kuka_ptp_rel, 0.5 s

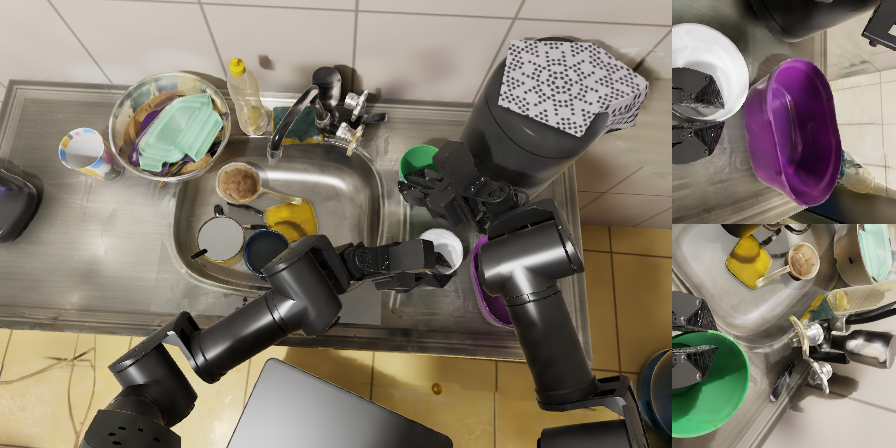R joints -50 -7 47 -72 -6 46 43, 580 107 84, 27 66 -70, 94 -35 4, 10. L joints -13 22 -32 -109 -2 43 -38, 458 -31 36, 38 -71 -59, -90 -42 -6, 10. Camera 198 87 969, 27 12 -96, 40 -92 0

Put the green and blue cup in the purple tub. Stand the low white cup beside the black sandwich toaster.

R: PTP_REL {A1 -6.01, A2 -1.91, A3 -0.48, A4 -9.10, A5 -4.71, A6 11.79, A7 1.07}
R: GRIP(0.0)
L: PTP_REL {A1 -2.11, A2 0.19, A3 1.07, A4 -7.93, A5 0.13, A6 9.42, A7 -2.20}
L: GRIP(0.0)
